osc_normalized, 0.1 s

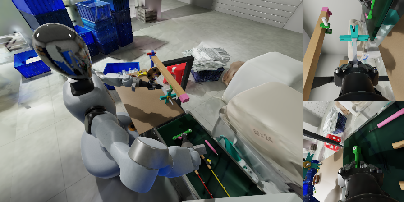R 461 -368 490, 49 58 -65, -9 -71 -70, 18. L 511 19 618, 78 -62 -9, -10 2 -100, 18. Camera 75 -585 1304, 32 57 -76, 87 -49 0

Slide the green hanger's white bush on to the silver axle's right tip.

[-0.053, 0.012, 0.081, 0.005, 0.001, -0.001, 1.00, 0.000, 0.000, 0.000, 0.000, 0.000, 0.000, 1.00]
